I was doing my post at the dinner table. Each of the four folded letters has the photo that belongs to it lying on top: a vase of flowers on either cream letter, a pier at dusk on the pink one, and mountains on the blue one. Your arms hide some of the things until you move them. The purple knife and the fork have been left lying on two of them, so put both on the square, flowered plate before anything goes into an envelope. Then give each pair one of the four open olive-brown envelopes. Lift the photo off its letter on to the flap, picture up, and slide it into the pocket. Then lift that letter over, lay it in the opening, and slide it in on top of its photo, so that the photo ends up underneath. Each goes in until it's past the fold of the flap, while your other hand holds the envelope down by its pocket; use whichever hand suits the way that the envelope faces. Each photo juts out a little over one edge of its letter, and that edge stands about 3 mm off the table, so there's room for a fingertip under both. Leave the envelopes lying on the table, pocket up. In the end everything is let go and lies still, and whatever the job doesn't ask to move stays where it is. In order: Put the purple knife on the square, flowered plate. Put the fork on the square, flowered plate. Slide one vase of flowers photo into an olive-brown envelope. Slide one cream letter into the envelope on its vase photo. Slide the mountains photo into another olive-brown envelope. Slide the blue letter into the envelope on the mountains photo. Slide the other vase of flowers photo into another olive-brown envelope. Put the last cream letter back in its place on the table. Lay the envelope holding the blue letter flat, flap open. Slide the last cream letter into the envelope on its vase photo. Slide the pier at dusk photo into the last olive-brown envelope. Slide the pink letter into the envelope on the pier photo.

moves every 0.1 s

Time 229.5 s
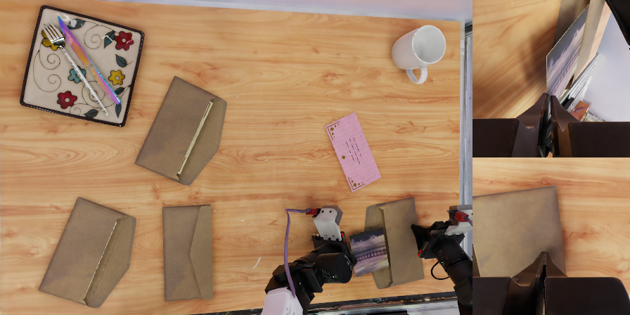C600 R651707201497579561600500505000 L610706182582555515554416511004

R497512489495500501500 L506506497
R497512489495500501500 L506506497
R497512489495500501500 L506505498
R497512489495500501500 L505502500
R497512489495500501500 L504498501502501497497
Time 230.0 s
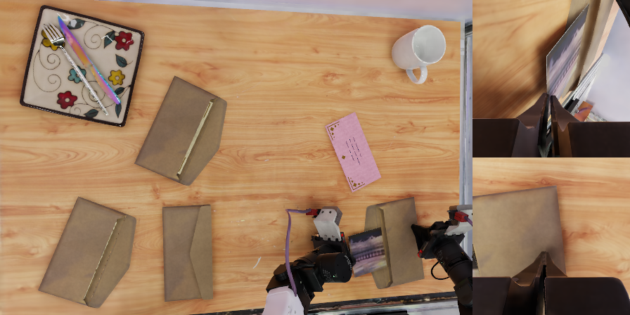C600 R651707201497579561600500505000 L611708181582556514554417511004

R497512489495500501500 L503496502502500497497
R497512489495500501500 L502496502
R497511490495500501500 L501498501
R497512489495500501500
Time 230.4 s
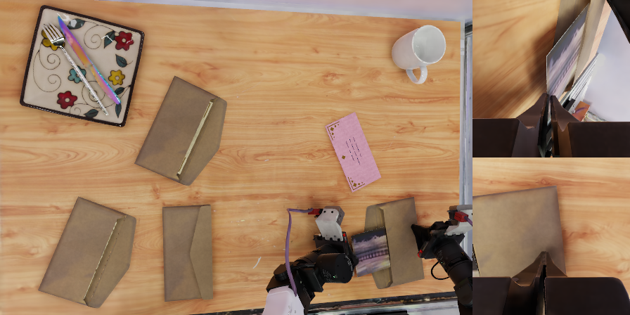C600 R651707201497579561600500505000 L612707182584553515552415510004

R497512489495500501500 L499502500
R497512489495500501500 L498502499
R497512489495500501500 L498502499
R497512489495500501500 L498502499
R497512489495500501500 L498502499
R497512489495500501500 L498502499
R497512489495500501500 L498502499
R497512489495500501500 L498502499
R497512489495500501500 L504505500498502501507
R497512489495500501500 L510507500497504500500
R497512489495500501500 L519507503497503501500
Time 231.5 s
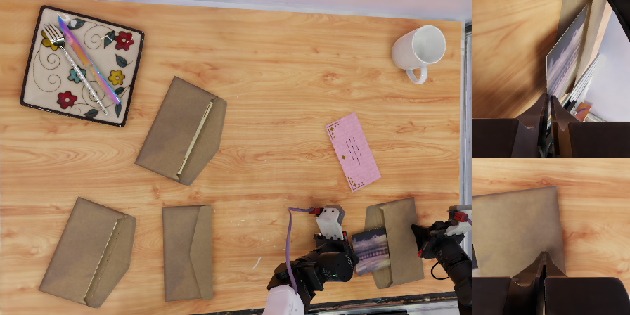C600 R651707201497579561600500505000 L613708182584553514552415509004

R497512489495500501500 L527504505497502502500
R497512489495500501500 L530499505497502502500
R497512489495500501500 L530499503497501503500
R497512489495500501500 L530501501497501503500
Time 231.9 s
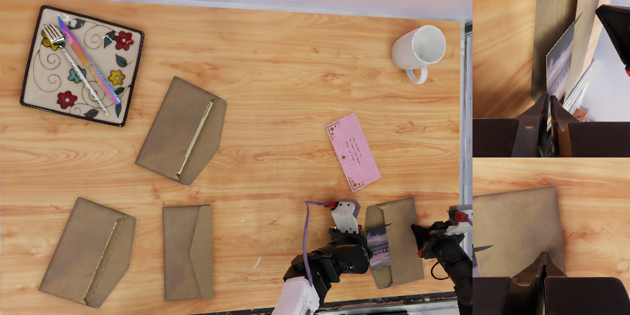C600 R651707201497579561600500505000 L623708185584552513551415508004

R497512489495500501500 L529503501497501504500
R497512489495500501500 L527505502497500504500
R497512489495500501500 L524505503497500503500
R497512489495500501500 L516504502497499502500
